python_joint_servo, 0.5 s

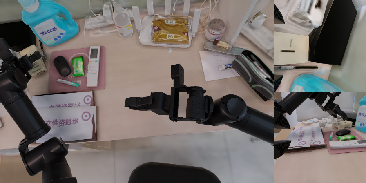R joints -43 -37 60 -123 -147 15 -38, 325 137 157, 8 91 -41, -4 -40 -91, 23. L joints -34 31 25 -85 19 79 5, 553 631 62, 61 36 -71, 51 -86 1, 94. Camera 150 5 882, 29 14 -95, 5 -99 -13
right.servo_j([-0.746, -0.650, 1.040, -2.150, -2.569, 0.270, -0.662])
right.gripper.move(0.023)
left.servo_j([-0.586, 0.548, 0.429, -1.490, 0.330, 1.383, 0.095])
left.gripper.move(0.094)

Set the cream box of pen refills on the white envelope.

right.gripper.move(0.024)
left.servo_j([-0.590, 0.558, 0.385, -1.365, 0.314, 1.264, 0.063])
